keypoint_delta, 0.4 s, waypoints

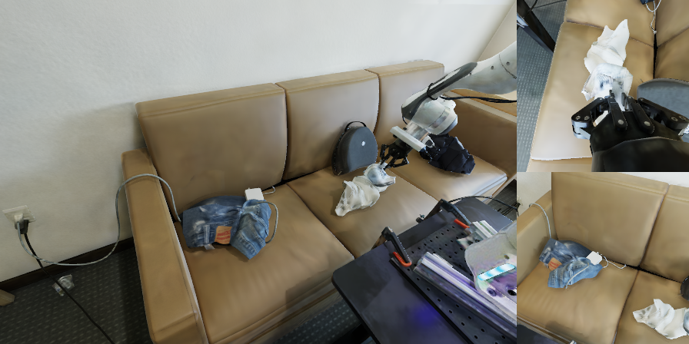R 599 674 819, -43 89 -15, -56 -13 82, 20. Camera 835, 4 67 74, 100 -6 0

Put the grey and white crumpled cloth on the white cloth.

R499523503488496517510501484
